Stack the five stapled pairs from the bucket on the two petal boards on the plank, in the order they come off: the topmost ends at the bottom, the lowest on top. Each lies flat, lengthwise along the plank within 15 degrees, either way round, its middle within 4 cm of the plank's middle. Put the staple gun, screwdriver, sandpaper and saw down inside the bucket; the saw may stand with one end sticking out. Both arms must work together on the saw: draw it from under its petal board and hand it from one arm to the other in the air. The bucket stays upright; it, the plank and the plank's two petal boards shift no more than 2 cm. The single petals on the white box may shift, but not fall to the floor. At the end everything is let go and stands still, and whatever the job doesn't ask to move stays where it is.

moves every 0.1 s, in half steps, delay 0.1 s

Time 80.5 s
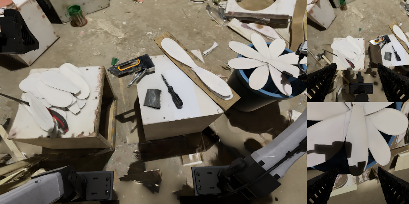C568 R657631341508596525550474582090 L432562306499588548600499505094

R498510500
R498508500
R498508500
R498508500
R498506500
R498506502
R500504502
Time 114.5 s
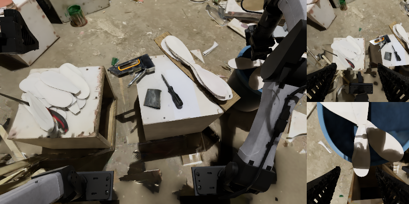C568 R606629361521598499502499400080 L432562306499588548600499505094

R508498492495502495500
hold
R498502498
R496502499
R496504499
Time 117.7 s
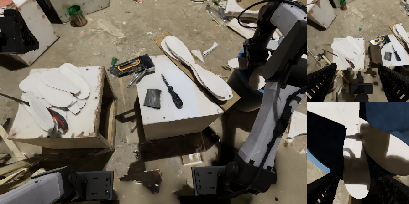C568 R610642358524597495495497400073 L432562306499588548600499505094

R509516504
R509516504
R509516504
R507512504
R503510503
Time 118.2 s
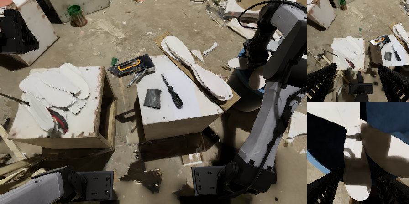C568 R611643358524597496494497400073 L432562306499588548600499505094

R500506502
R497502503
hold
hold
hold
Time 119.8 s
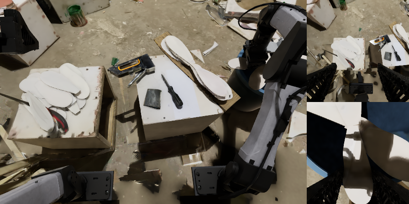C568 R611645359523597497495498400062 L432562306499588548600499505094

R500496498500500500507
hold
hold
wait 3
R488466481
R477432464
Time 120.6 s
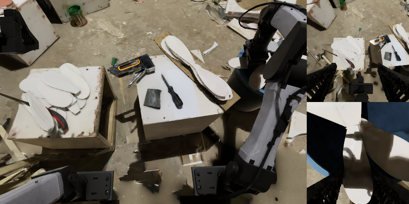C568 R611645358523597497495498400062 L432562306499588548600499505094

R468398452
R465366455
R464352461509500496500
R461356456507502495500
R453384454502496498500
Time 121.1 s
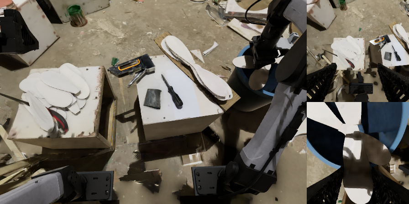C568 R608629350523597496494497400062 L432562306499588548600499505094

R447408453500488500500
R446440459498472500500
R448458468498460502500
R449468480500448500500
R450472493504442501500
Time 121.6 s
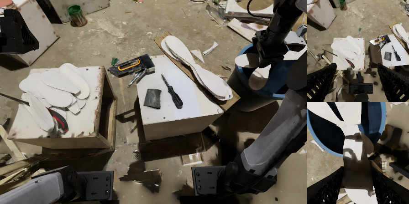C568 R600617341522597496505494400062 L432562306499588548600499505094

R451474501510440500500
R453472510514438501500
R456470515516438500500
R455470517516438500500
R453472518516436500500
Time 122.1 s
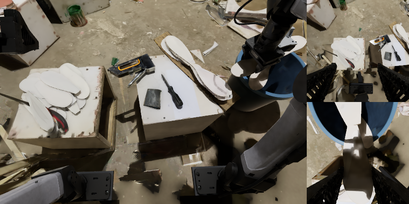C568 R592617335519598499538492408062 L432562306499588548600499505094

R453474516516436502500
R453474516516436502500
R453474516516436502500
R451474516516436502500
R449476515516436502500
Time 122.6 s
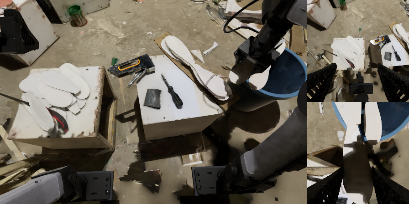C568 R585617332514599504567493426062 L432562306499588548600499505094

R450476513516436502500
R448476513518436502500
R448474513518436502500
R448474513518436504500
R447474515518436504500
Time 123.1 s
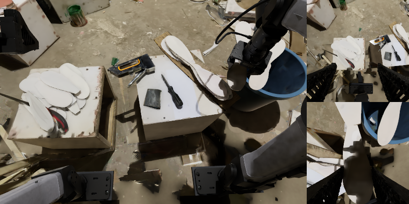C568 R577617329509599508590496457062 L432562306499588548600499505094

R448478513518438504500
R446478510518436504500
R446478510518436504500
R446476512517436506500
R444476510517436506500
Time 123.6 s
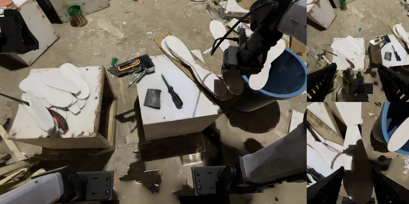C568 R571616327503600510599499487062 L432562306499588548600499505094

R443478508515436505500
R442480503515436505500
R442480503515436507500
R445484500513436507500
R452496502513448507500
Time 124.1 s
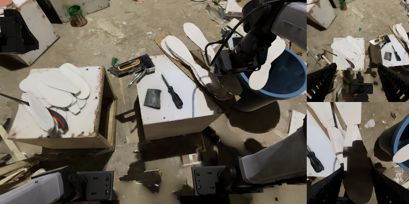C568 R564616326496599510598501522062 L432562306499588548600499505094

R458508503513458507500
R466508507513472507500
R472506516517480506500
R476504523517486506500
R479506522517490506500
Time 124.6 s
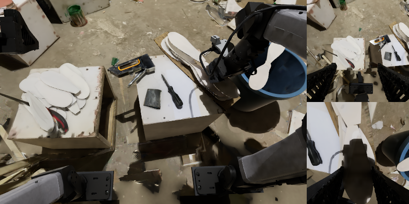C568 R560621323493599507592504539062 L432562306499588548600499505094

R479504522517492506500
R479506522515494505500
R479506522515494505500
R480508524515494505500
R479506522513494505500
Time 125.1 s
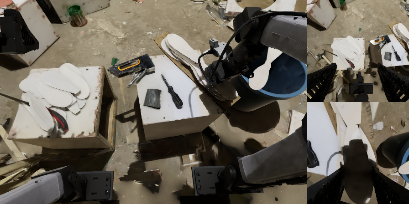C568 R560623323493599509592503540062 L432562306499588548600499505094

R479500520513494505500
R479498520513494507500
R480498518511494507500
R480496518511494507500
R481496518511494507500
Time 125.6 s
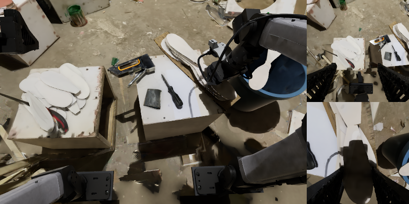C568 R560624324493599510592503540062 L432562306499588548600499505094

R482496514509494504500
R488496509507496504500
R494496507
R499494504
R502494502
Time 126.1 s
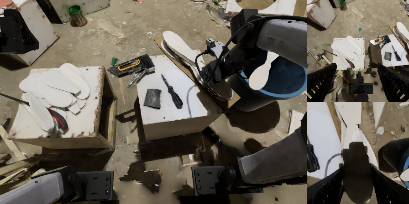C568 R558624326490599513590504543062 L432562306499588548600499505094

R502494500
R502494500
R502494500
R502496498
hold
hold
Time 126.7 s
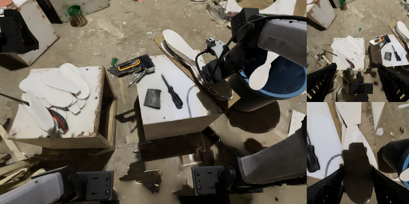C568 R558624326490598514590503543062 L432562306499588548600499505094

hold
hold
R500500498498500500530
R500500498498500500530
R500500498498500500517
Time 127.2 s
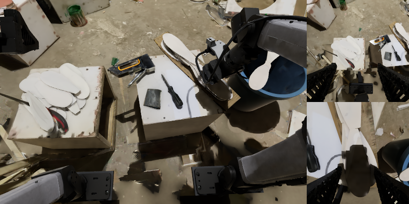C568 R558624326490598515590503543082 L432562306499588548600499505094

hold
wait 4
R506460499
R513418497
R536420502500514498500
R559442501500530498500
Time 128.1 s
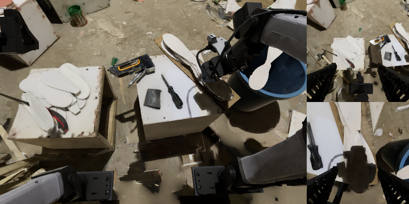C568 R558618327490598516590503543091 L432562306499588548600499505094

R581488494493544496500
R589518496488550497500
R567518501491540496500
R570526510491542496500
R577532515493546494500
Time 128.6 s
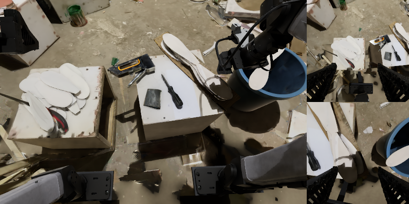C568 R570613328493598519597503523091 L432562306499588548600499505094

R568530515493538494500
R576530517493542494500
R583530525497546493500
R572526525499540494500
R581530524498544491500
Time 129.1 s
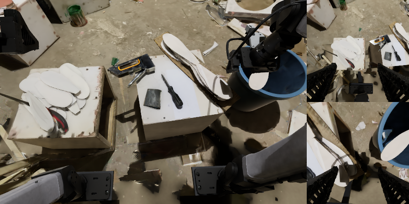C568 R581617329497599516600503500091 L432562306499588548600499505094

R586530528498546491500
R574526527500538492500
R583530525500544492500
R589532524498548491500
R576528526498540491500
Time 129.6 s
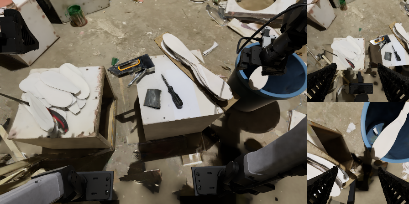C568 R593621332502599515598502478091 L432562306499588548600499505094

R579532522498540491500
R574530517497540493500
R576530519497540493500
R561528512497532493500
R552526508495528493500
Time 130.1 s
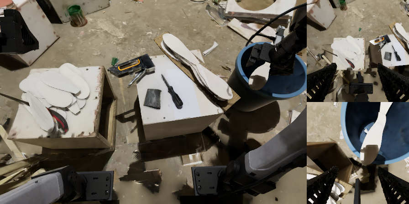C568 R604623336506599514591500458091 L432562306499588548600499505094

R545526508495524493500
R549526511495524493500
R548528505495524495500
R545528500495522495500
R541526499495520495500
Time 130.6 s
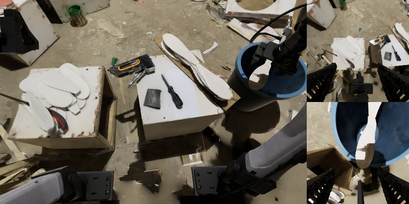C568 R609625338508599513586500449091 L432562306499588548600499505094

R539526501495520495500
R538526503495520495500
R534526502493516494500
R529524498493514494500
R525522498493512494500
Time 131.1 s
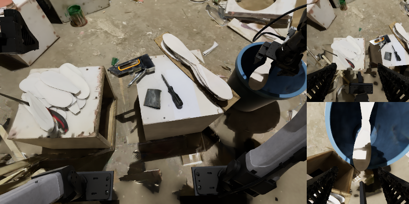C568 R613625338510599513582499443091 L432562306499588548600499505094

R522524495493510496500
R522522495493508496500
R522524495493508496500
R516522491493508496500
R510512492497506497500
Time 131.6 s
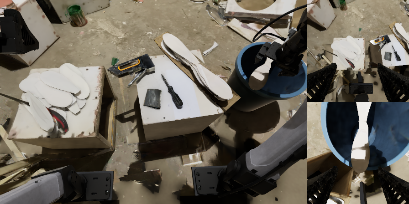C568 R615627338511599511581497441091 L432562306499588548600499505094

R505502497
hold
hold
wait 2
R507524506
R512546509
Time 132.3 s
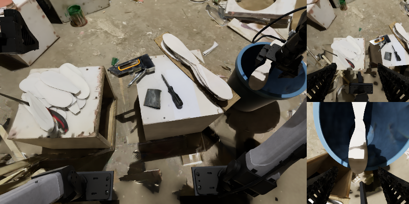C568 R616628338513599510579496439091 L432562306499588548600499505094

R512550509
R507560504
R503556503
R501542504
R501538504
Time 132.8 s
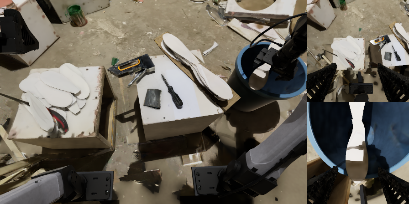C568 R618635339513599510579496438091 L432562306499588548600499505094

R502536502
R500538500
R498534498
R497534497
R496532499
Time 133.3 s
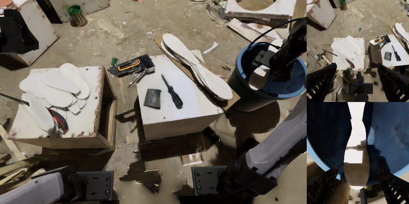C568 R619639340514598511578496438091 L432562306499588548600499505094

R497534497
R497536497
R495532497
R495526497
R495520495
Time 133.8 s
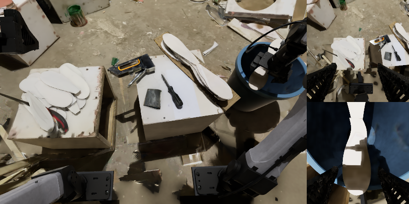C568 R619642341514598511578496438091 L432562306499588548600499505094

R495518495
R493518494
R493516494
R495512497
R496504499
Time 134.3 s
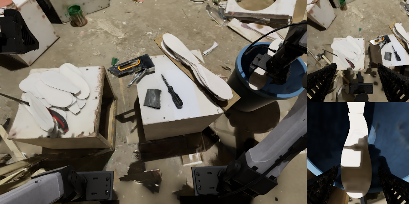C568 R619644340513599510579495438091 L432562306499588548600499505094

hold
hold
hold
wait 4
R500498502500502500495
R500498502500502500495
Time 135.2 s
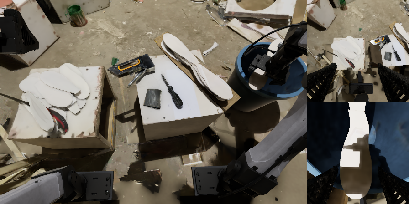C568 R619645340513599509579495439090 L432562306499588548600499505094

R500498502500502500494
R500498502500502500494
R500498502500502500494
R500498502500502500494
R500498502500502500494
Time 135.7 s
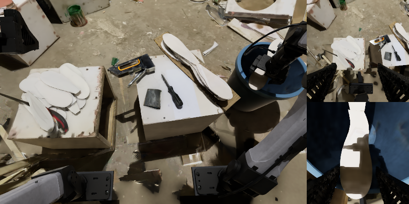C568 R619645340513599509579495439079 L432562306499588548600499505094

R500498502500502500494
R500498502500502500494
R500498502500500500494
R500498502500500500494
R500498502500500500494
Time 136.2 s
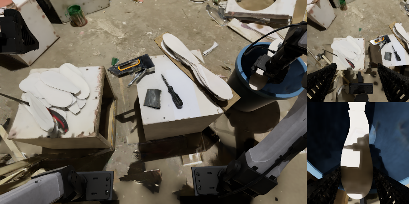C568 R619645340513599509579495439069 L432562306499588548600499505094

R500498502500500500494
R500498502500500500494
R502498502500500500495
R502498502500500500495
R500500500500500500507
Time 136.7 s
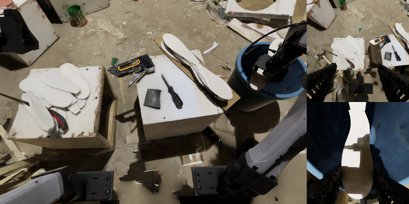C568 R619644340513599510579496438066 L432562306499588548600499505094

hold
hold
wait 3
R495464495
R494426492
R492388492
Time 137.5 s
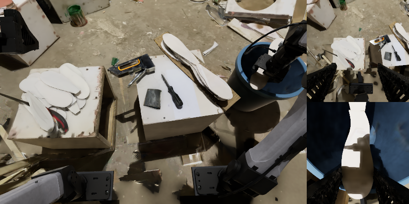C568 R619644340513599509579495438066 L432562306499588548600499505094

R495354497
R491336496507500497500
R488332491507500497500
R467362482504488499500
R448394474500476500500
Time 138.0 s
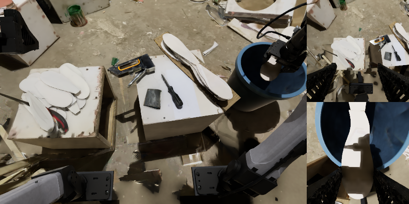C568 R619625341513599510578496438066 L432562306499588548600499505094

R425430469498460502500
R410452471500448502500
R402468470499442504500
R403470474502440502500
R408468481506438501500
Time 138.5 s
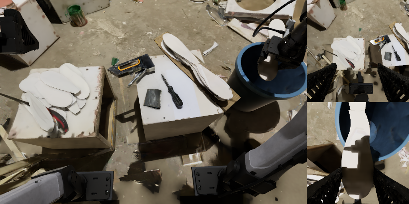C568 R606617336509599508590496457066 L432562306499588548600499505094

R409468484508438502500
R413468486510438502500
R412470488512438503500
R412472488512438503500
R412472490512438503500
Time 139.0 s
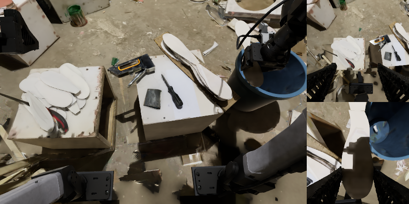C568 R589617330502600507600499490066 L432562306499588548600499505094

R412470492514438503500
R412472490514438503500
R412474488513440505500
R412474488513440505500
R414478489513440507500
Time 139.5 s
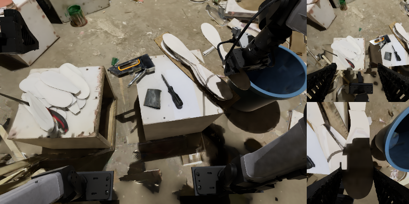C568 R573616327497600506597502525066 L432562306499588548600499505094

R419480488511442507500
R440482493511456507500
R454494494511466505500
R464504494511474505500
R468504495511480505500
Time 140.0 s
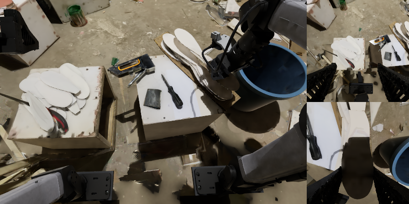C568 R561617324493600504587504550066 L432562306499588548600499505094

R477502503513484505500
R484500509515488505500
R488502509516490504500
R488502509514492503500
R488500509514492503500
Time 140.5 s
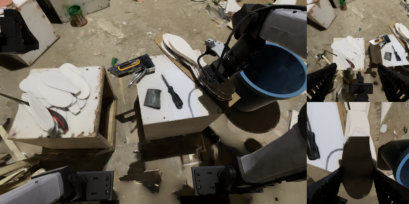C568 R559622323492600504584505554066 L432562306499588548600499505094

R488500509513492505500
R488504508511492505500
R488500508509492504500
R488494508509494504500
R488492506509494504500
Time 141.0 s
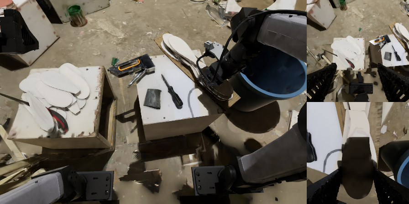C568 R559624323492600506584504554066 L432562306499588548600499505094

R489492504509494504500
R489492504507494504500
R489492504507494504500
R491490504507494504500
R491490502508494502500
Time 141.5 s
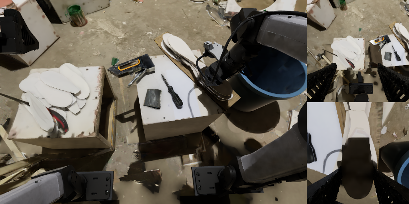C568 R559624324491599506584504555066 L432562306499588548600499505094

R495488503506496501500
R497490503
R499494504
hold
hold
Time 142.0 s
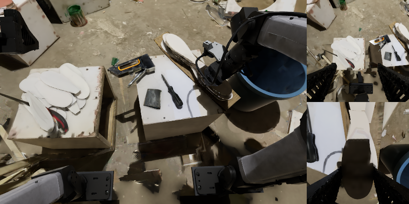C568 R558623324490599509582503557066 L432562306499588548600499505094

R502498502500500500514
R502498502500500500514
R502498502500502500509
hold
hold
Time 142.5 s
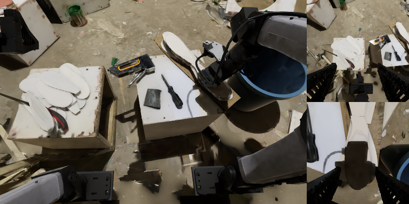C568 R558623324490599509582503557079 L432562306499588548600499505094

hold
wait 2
R500458498
R500420492
R475418476500504498500
R450436448494510499500
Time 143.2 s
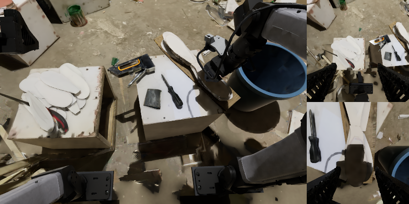C568 R557614328490598516582500557079 L432562306499588548600499505094

R445472434488510497500
R442498429482514496500
R446514430483520494500
R441520425483522492500
R439518427486522491500
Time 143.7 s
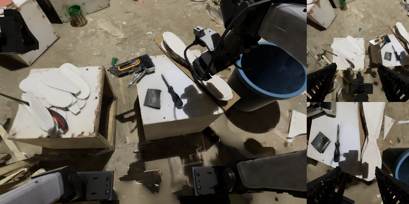C568 R543608320488598516583502556079 L432562306499588548600499505094

R447514435490524490500
R460514442490524490500
R474516451491524488500
R492528463492522488500
R503538470492518488500
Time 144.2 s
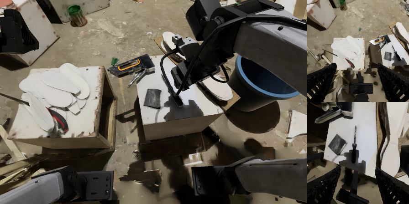C568 R528608312488598514587503550079 L432562306499588548600499505094

R511544478492514488500
R509538486496510489500
R507534495500508490500
R505536497500506490500
R507536497500506490500
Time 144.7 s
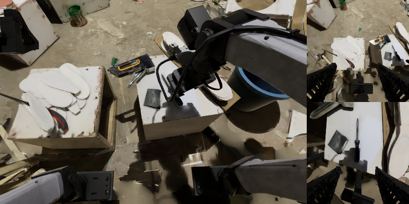C568 R527612308490599511589504545079 L432562306499588548600499505094

R507538497500506490500
R507538497498506489500
R511534498498504489500
R513530499498504489500
R515530497496504489500
